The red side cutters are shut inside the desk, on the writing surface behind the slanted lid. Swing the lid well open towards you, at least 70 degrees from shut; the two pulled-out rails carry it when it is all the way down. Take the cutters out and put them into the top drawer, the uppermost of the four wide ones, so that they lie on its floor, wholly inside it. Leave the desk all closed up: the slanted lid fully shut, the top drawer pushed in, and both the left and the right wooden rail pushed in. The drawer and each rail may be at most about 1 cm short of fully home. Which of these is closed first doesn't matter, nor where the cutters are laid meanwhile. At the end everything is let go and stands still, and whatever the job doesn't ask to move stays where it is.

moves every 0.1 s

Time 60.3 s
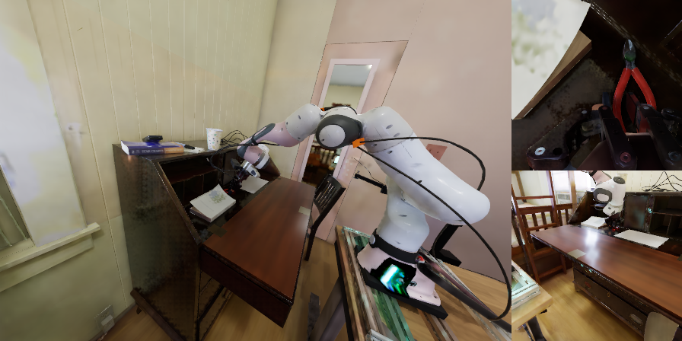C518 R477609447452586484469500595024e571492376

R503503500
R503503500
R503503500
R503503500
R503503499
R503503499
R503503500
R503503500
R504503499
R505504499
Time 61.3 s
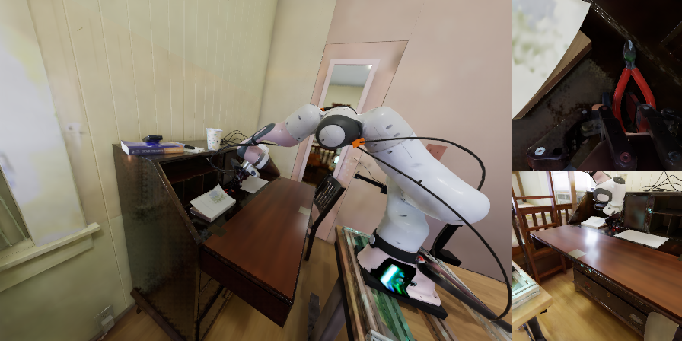C518 R477609447452586484468500595024e571492376

R505504499500500499475
R505504499500500499476
R505504498500500499479
R505504497500500499489
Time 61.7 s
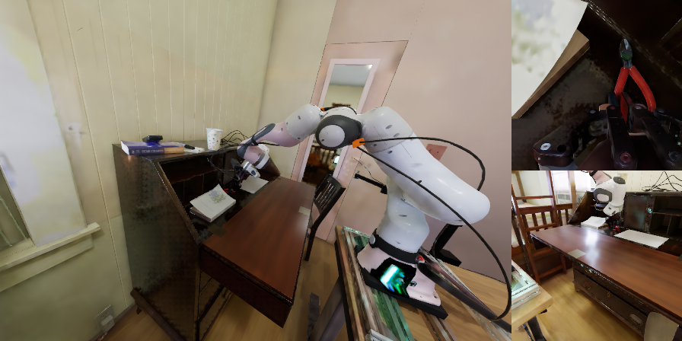C518 R477609447452586485469499595010e571492376

R505504496500499498490
R505504496499499498490
R505504496
R505504496
R505504496
R505504496
R505504496
R505504496
R505504496
R505504496
R505504496
R505504496
R505504496
R505504496
R505504496
R505504496
R505504496
R505504496
R505504496
R506495495
R507487495
R511476495499500498490
R514465495
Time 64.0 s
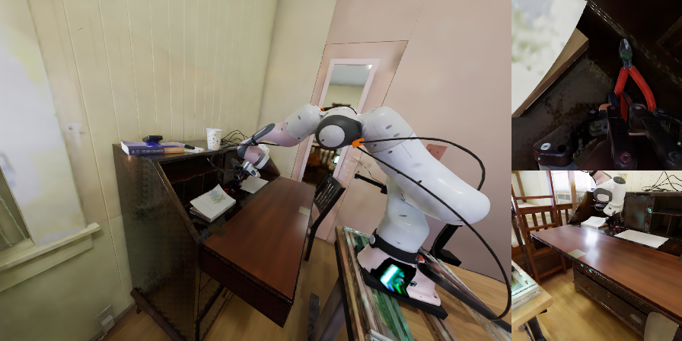C518 R478608448452587485469499595010e571492376

R522450496499501499490
R528437495498502499490
R535425494497504500490
R530437490497503500490
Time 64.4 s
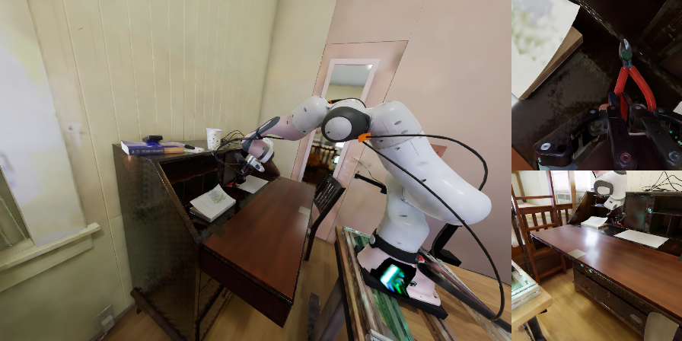C518 R483600451453587488470497595010e574486374

R533435488496504500490
R534433488496505499490
R536427490496506499490
R532419491496507500490
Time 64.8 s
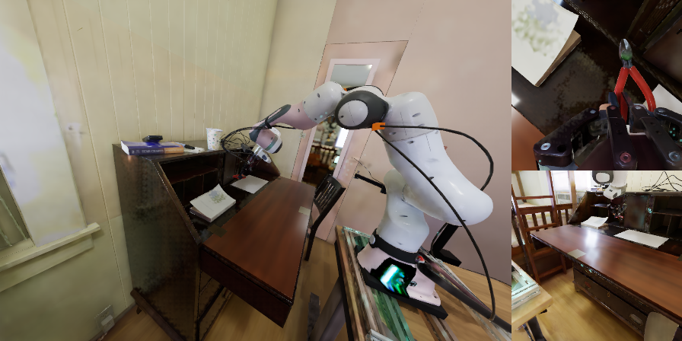C518 R491583454452587491474496597010e582475371

R524435488495506501490
R521434488495506501490
R517432490495508500490
R515424494496509499490
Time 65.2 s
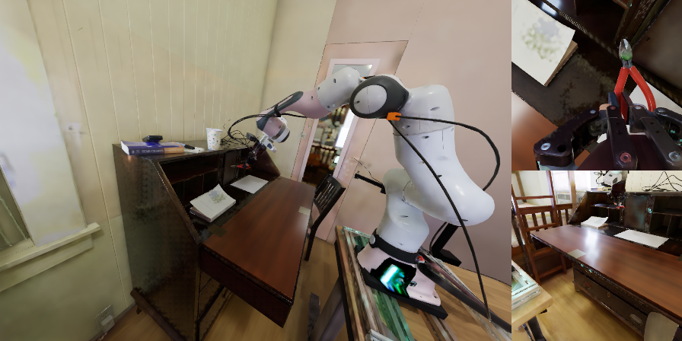C518 R495566456451587494480496598010e590466369

R510417496496510500490
R507414498496511501490
R498421502496511501490
R491431505496510500490
